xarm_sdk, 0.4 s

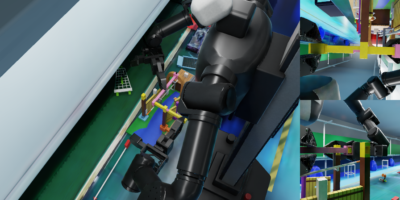R 239 -4 186, -64 76 1, 0 1 -100, 12. L 99 112 188, -13 -99 0, 1 0 100, 20. Camera -68 731 1265, 26 -50 -83, -89 -46 0
right.set_servo_cartesian([239.1, -3.5, 186.1, -89.6, -0.4, 40.1])
right.set_gripper_position(110)
left.set_servo_cartesian([99.0, 111.8, 188.0, 90.1, 0.3, -7.2])
left.set_gripper_position(182)

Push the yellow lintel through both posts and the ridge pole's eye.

right.set_servo_cartesian([239.1, -3.5, 186.0, -89.7, -0.4, 40.2])
right.set_gripper_position(0)
left.set_servo_cartesian([104.9, 110.4, 188.0, 90.0, 0.3, -7.1])
left.set_gripper_position(80)
